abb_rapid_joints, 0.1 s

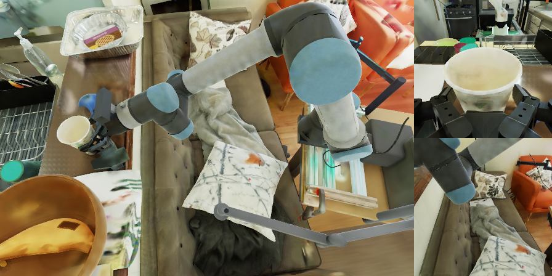R joints -167 -53 89 -190 -81 -4, 778 350 663, 84 34 -42, 38 -93 -1, 80. Camera 364 574 1199, 10 -48 -87, -98 -21 0
MoveAbsJ [-167.4,-53.4,88.8,-190.4,-81.3,-3.7], vmax, fine, tool0;
g_MoveTo 79.8;

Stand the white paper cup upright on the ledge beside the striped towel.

MoveAbsJ [-167.6,-56.0,92.0,-190.9,-81.1,-3.8], vmax, fine, tool0;
g_MoveTo 84.8;
